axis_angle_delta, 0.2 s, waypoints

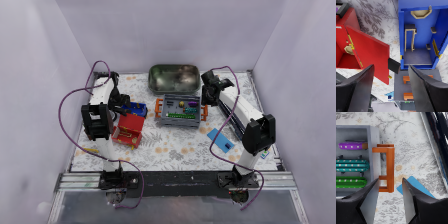R 372 -172 160, 47 -6 -88, -10 -99 1, 39. L 364 287 116, -6 -4 -100, 97 -26 -5, 57. Camera -196 38 975, 54 1 -84, 0 -100 -1

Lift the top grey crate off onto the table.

right position: 0.0 0.0 0.0; rotation: -0.36 0.92 0.14 0.1; gripper: 3.9
left position: -0.8 0.1 2.4; rotation: 0.83 0.50 0.25 3.7; gripper: 5.8
